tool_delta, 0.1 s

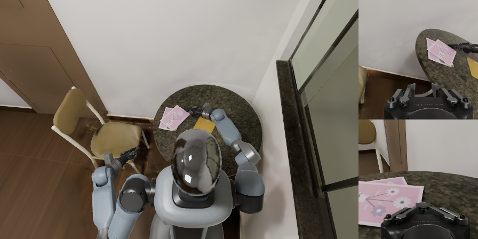R 24 1242 887, -75 43 50, 55 -1 83, 0. L -277 1178 542, 43 51 75, 88 -42 -22, 34. Camera 1252, -1 84 54, 100 1 0

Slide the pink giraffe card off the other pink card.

R503471505500500500500 L501488524491501484498
